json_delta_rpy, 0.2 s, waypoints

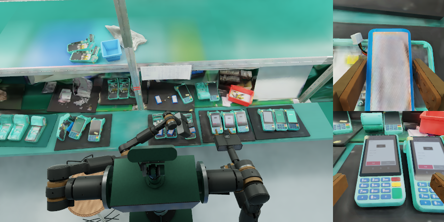R 357 -422 85, 93 1 -36, 1 -100 0, 72. L 387 -220 52, 5 -55 -83, -100 -10 0, 36. Camera -166 -34 1179, 53 -3 -85, -5 -100 0

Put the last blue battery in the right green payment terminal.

{"right": {"position": {"x": 0.0, "y": 0.2, "z": -0.3}}, "left": {"position": {"x": -0.1, "y": 0.0, "z": -2.6}, "rotation": {"roll": -0.2, "pitch": 0.3, "yaw": -0.1}, "grip": 0.36}}
